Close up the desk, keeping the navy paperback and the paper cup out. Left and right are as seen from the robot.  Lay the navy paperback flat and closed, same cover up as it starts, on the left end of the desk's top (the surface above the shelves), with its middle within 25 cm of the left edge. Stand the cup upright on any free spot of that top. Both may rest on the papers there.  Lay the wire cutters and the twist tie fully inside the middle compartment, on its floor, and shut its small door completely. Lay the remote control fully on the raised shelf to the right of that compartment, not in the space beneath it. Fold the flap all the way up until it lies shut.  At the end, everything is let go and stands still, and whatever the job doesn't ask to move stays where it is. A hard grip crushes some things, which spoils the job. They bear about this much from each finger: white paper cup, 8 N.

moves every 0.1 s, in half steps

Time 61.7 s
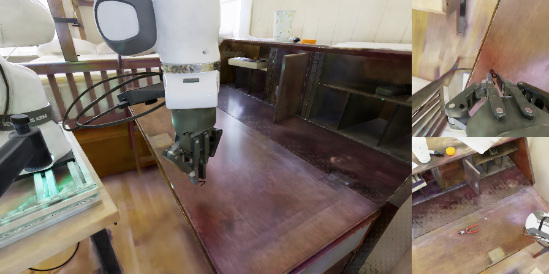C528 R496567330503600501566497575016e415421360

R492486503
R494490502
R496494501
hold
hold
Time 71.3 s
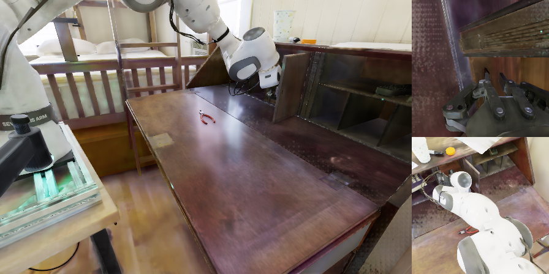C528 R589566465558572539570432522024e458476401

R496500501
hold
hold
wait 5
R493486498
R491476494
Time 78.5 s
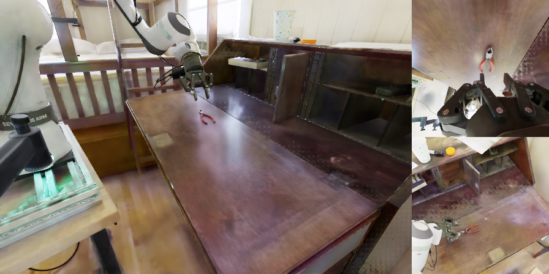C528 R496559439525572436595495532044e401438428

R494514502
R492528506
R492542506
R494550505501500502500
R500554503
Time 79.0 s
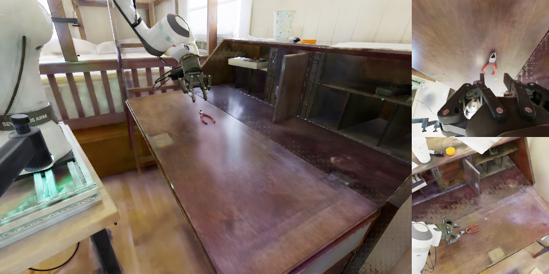C528 R494561440524573436595497532044e401439429

R506554501
R510544503
R511540502
R511536504
R512538506
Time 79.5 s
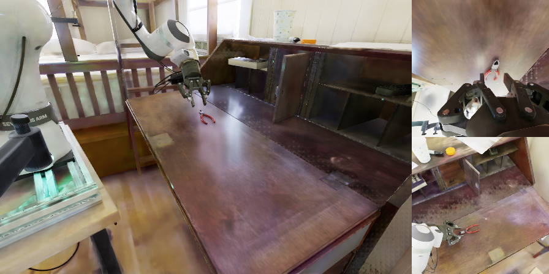C528 R494566439523573436595498532044e402441431

R512540506
R512540506
R514536505
R514530505
R512524506
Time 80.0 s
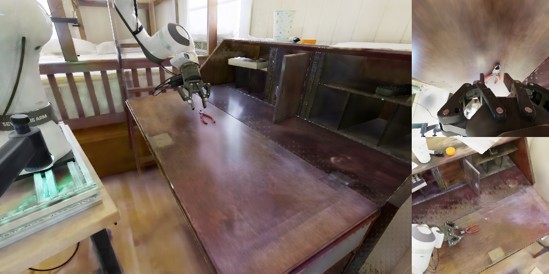C528 R493569439523573436595498532044e402442432

R513522508
R513520508
R512518506
R508514504
R505508504
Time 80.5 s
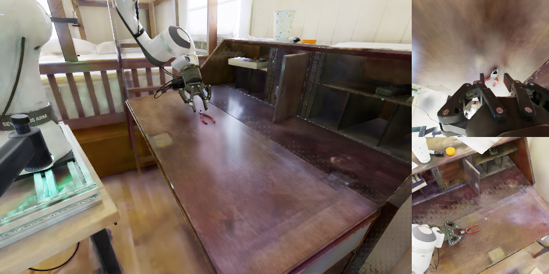C528 R495572440524573437595497532044e403444433

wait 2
R500496500
R499496498
R498496497
R498496497
R496496498
R496496498
R496496498
R496496498
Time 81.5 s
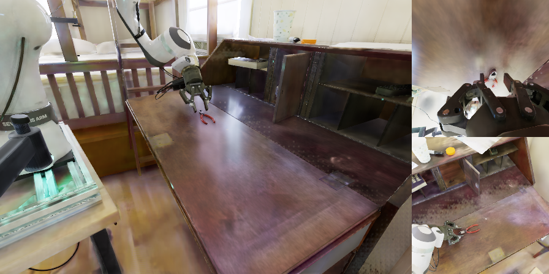C528 R496572440525573436595496532044e403445434

R496496498500502500460
R496496498500502500460
R496496498500502500460
R498496497500502500470
R498496497500500500480
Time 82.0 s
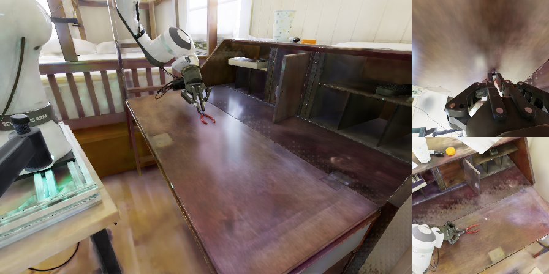C528 R495572440524573437595496532014e403445434

R498496497500500500486
R498496497500500500486
R498498497500500500486
R498498497
R498498497
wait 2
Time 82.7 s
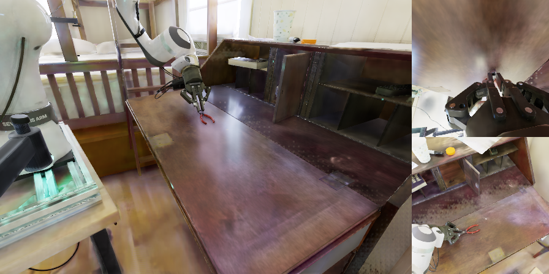C528 R495572440524574437595496531014e403444433

R502472499
R502444499498496501490
R521430501502480509490
R541424504504466515490
R567446502505458516490
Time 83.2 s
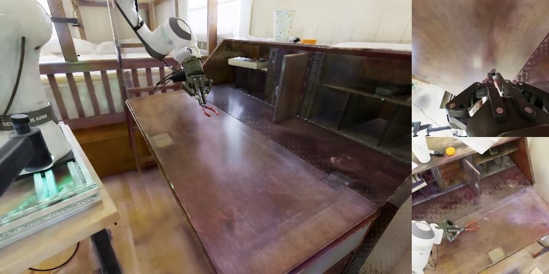C528 R497565441525575438593498536014e402440430

R587470502508454517490
R590492502507458512490
R596502504507458510490
R600506509506454508490
R591506517505456506490
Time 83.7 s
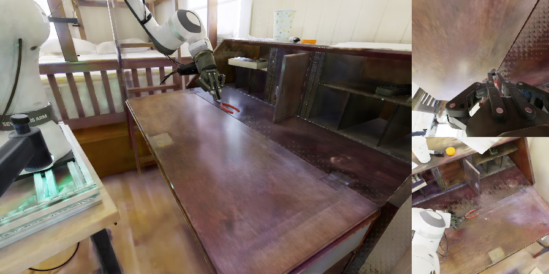C528 R513560440532581451582503558014e408437424

R596502520505456504490
R601498526505454504490
R595498528504458502490
R599494530504454499490
R603492532503452498490
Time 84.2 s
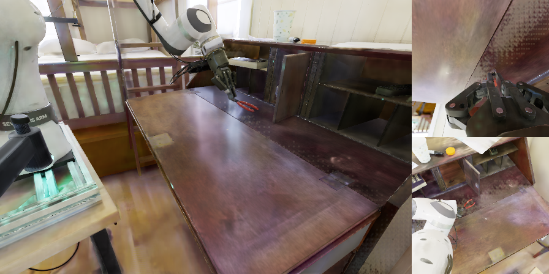C528 R528558442540584464566500575014e415437421

R591494531502456496490
R594498531501454494490
R601504534502450493490
R584510531500458493490
R592518528498456491490
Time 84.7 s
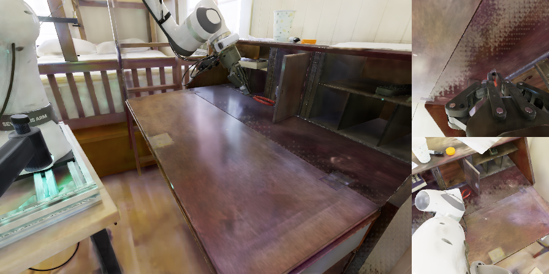C528 R542555445550584479546494588014e421439418

R598526533499450488490
R581528531498460491490
R587534529497456490490
R594536531498452487490
R603536537498444484490
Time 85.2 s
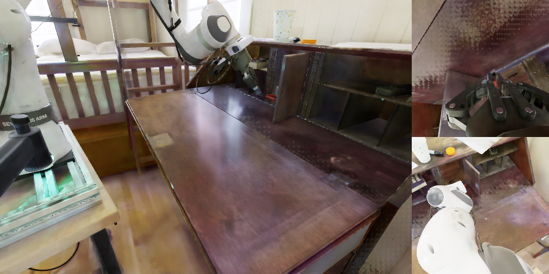C528 R554555448557582492526491596014e429442415

R608540533498442481490
R613542532497444480490
R617544534495446481490
R594542534495458484490
R595542536496468488490
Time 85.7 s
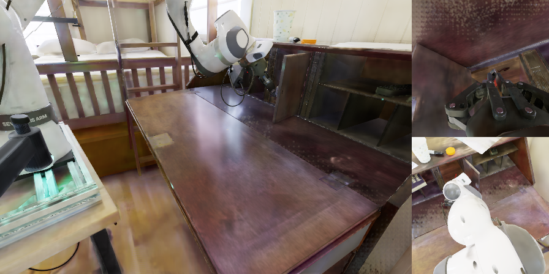C528 R572558450565576511495490599014e444453408

R596542537498476491490
R596542540500480493490
R593544533498486494490
R584548524496492495490
R571550521498494497490
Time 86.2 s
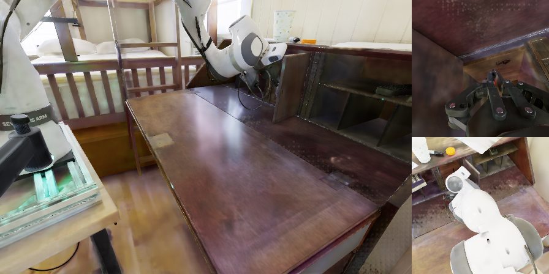C528 R585559455566574516487490599014e452463403

R559548521498494497490
R548548516
R541546511
R536546511
R534546509
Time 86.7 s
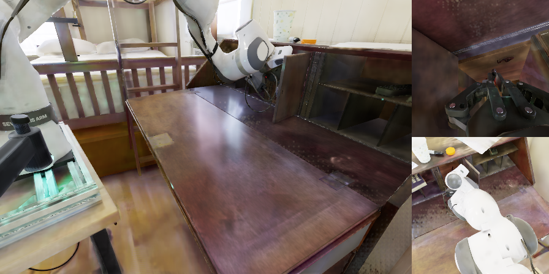C528 R591561457566573517486491599014e456471402

R532546509
R530546507
R524542505
R518540504
R514538502498498501520
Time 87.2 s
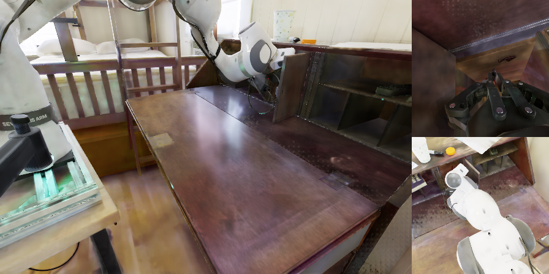C528 R594563458567573517485491599014e457475401

R511536502498498501520
R510536503500498503520
R508534501500498503511
R506528501
R504518499
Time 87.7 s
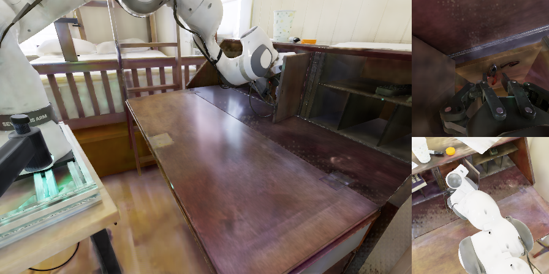C528 R595567458566573517485491598034e459479401

R501506502
R500498503
R500494503
R497494500
R496498498
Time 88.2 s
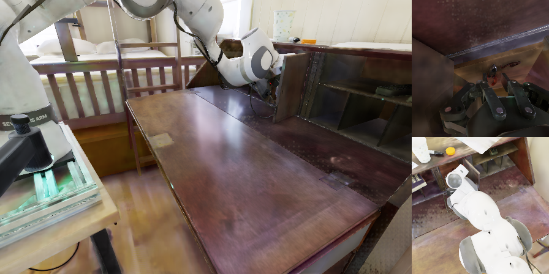C528 R596567458566573517484491598034e459481401

R496500498
R495500496
R496500498
R496500498
R496498498
R494498499
R494498499
R494498499
R494498499
R496498498
R496498498
R496498498
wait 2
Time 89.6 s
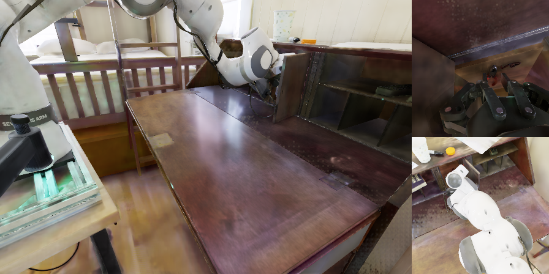C528 R595567458566574517485491598034e459480401

hold
hold
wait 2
R497490500
R492478499
R466470491
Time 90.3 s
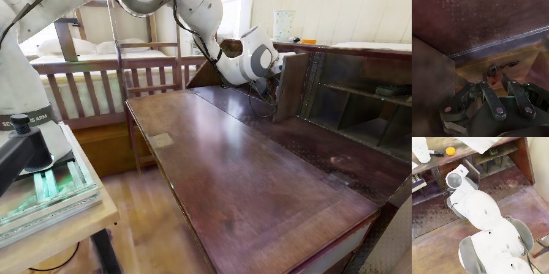C528 R595566458565574517484491598034e458478401

R442466484
R421470469495496504500
R409474456491494512500
R416478456490494513500
R414478450487488515487
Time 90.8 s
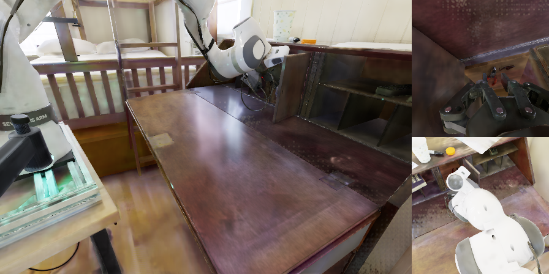C528 R585562454563576515483494598034e454465400

R412480447486482518487
R406482443483478521491
R428484455487480515500
R429482453490478513493
R426482453490476510493
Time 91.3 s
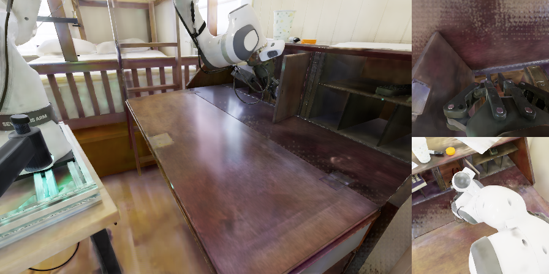C528 R570560444551584515472499596017e449450390

R420482448491474512494
R438482454493478508500
R438476452494476505492
R437474450497474502492
R429474446498470501495
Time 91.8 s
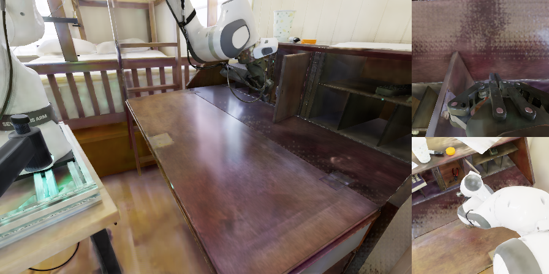C528 R556559435543588519457501590006e445442378

R449474456500478500500
R456470448502474496494
R462464443507470492493
R470464445508470491493
R488460428511466484500
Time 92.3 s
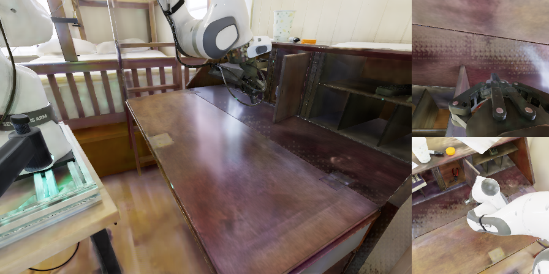C528 R544558425537589526440501580000e439437363

R502458420513464480500
R517460439514472482500
R536458438516470478500
R551458438518466474500e491564359
R555460453517474477500
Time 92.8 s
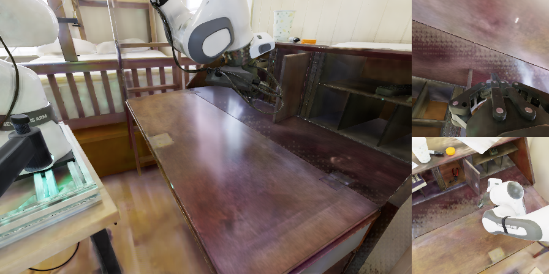C528 R540555412536586537423505564000e434439343

R568460451519472475500
R579460452520468470500
R597456459521462464500
R615456460522462463500
R630460469523464460500
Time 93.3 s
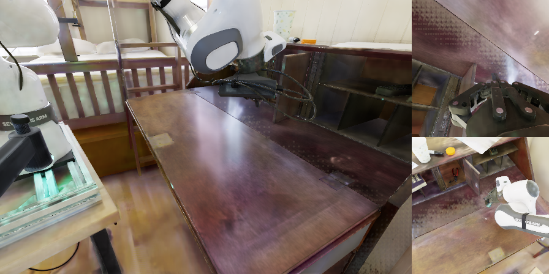C528 R544553407534579551410512541000e433453325

R640464476524466459500
R642470482524468456500
R643476484523468457500
R641480493521476461500
R639486505519484465500
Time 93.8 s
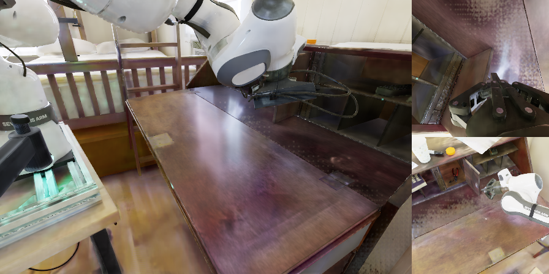C528 R556550410533567566406527519000e437474315

R618492526515496476500
R597496539509506486500e555556546
R574490547507520490500e545512546
R500500500500500500500
R500500500500500500500
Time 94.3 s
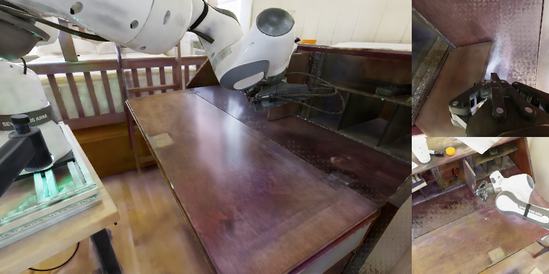C528 R551553424523564573404529505000e441482316

R540490460500510497500
R560486444501514494500
R561486441501514494500
R560486444501514494500
R559486445501514494500
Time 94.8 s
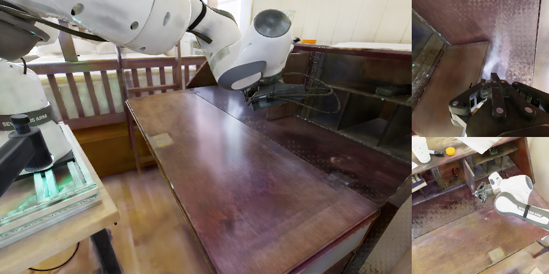C528 R550553424522564574404529504000e441482316

R557486446502514496500
R557486446502514496500
R550488454500514497500
R535490471502510499500
R517494489
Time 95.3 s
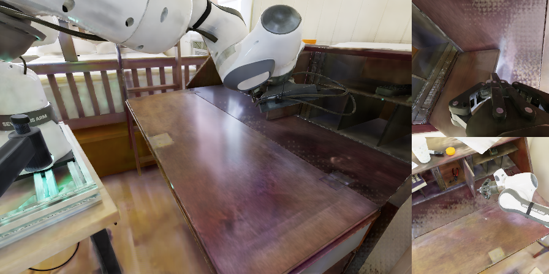C528 R557552417528564572405531509000e440482316

R507496502
R500500507
R499500508
R500502507
R499502506
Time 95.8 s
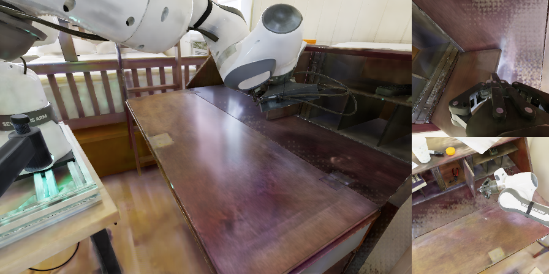C528 R558551417528564572405531510000e440482316

hold
hold
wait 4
R504498489
R507498480
R518494481
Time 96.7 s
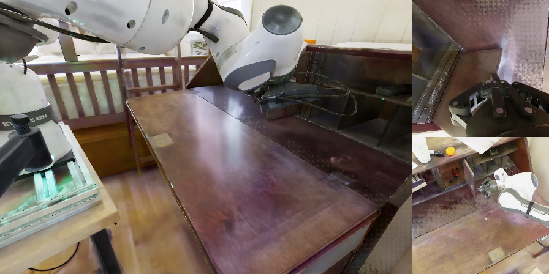C528 R559551417529563572405531511000e441483316

R525490486
R533486500
R538484514
R541484527
R538484534500498503500
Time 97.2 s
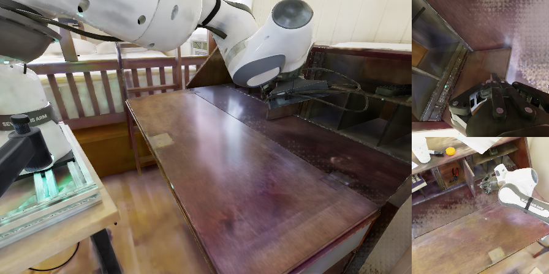C528 R565548418530563572406532512000e443483319

R521484547501506504500
R504482558503512508500
R491482564504522509500
R481486565503526510500
R475498569500536513500
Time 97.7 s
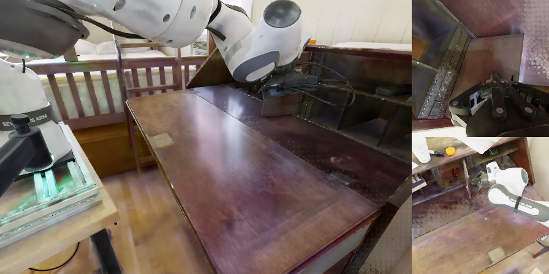C528 R567544430535558573406527523000e448482324

R476506571498542517500
R486508571496546518500
R496504571496550518500
R512498566496552518500
R524490562495552516500
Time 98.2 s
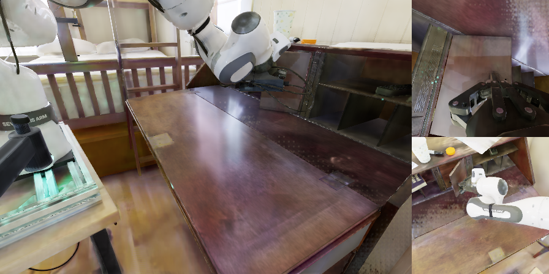C528 R565547449549558565416512552000e455468346

R533484553495550514500
R540478543496546511500
R535476523496534508500
R532484513498528507500
R530494503498524507500
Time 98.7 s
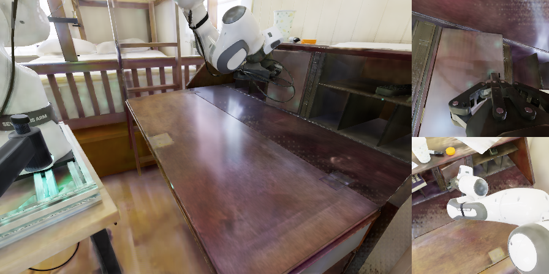C528 R571544460559561553430506571000e455456372

R527508499499522508500
R517512499498516507500
R512510503498512507500
R511510502498512507500
R510510500498512507500
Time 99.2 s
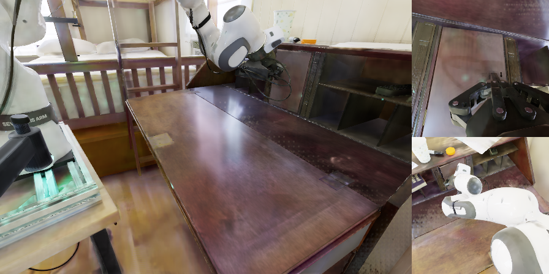C528 R575543462562561549436503577000e454456380

R510512500498510507500
R508512501496508505500
R507514500498508507500
R506516498498508507500
R500500500500500500500
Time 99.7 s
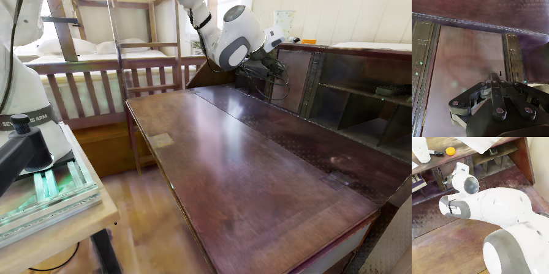C528 R577543463564561546440502580000e454456384

hold
R491500494
R491500494
R491500494
R491502494
